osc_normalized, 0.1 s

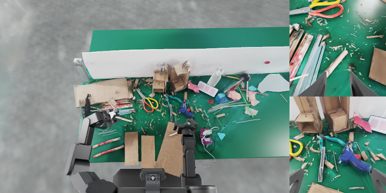R 445 -234 150, 93 -1 -37, -2 -100 -1, 99. L 475 200 116, 29 -64 -71, -92 -40 -1, 33. Camera 60 31 1271, 45 -1 -90, -1 -100 0

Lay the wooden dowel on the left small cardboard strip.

[0.000, 0.000, 0.000, 0.000, 0.000, 0.000, -0.99, 0.014, -0.009, -0.015, 0.056, 0.017, -0.169, 0.33]
